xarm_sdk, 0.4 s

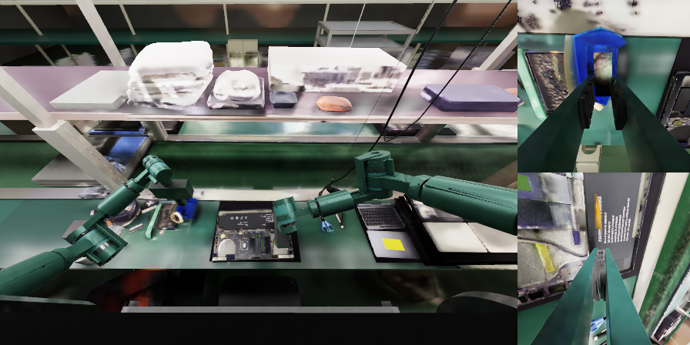R 375 -80 73, 42 2 -91, 90 4 42, 2. L 471 373 104, 4 0 -100, 1 -100 0, 18. Base. Camera 60 1 821, 64 0 -77, 0 -100 0
right.set_servo_cartesian([374.7, -80.4, 72.8, 154.9, -0.3, 92.4])
right.set_gripper_position(17)
left.set_servo_cartesian([471.5, 373.1, 104.0, -179.8, -2.4, 0.8])
left.set_gripper_position(192)
base.move(0.0, 0.0, 0.0)

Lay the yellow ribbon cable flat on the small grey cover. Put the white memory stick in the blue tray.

right.set_servo_cartesian([365.2, -134.0, 90.7, 155.3, -0.4, 92.4])
right.set_gripper_position(0)
left.set_servo_cartesian([477.9, 380.0, 74.9, -179.8, -2.6, 0.6])
left.set_gripper_position(57)
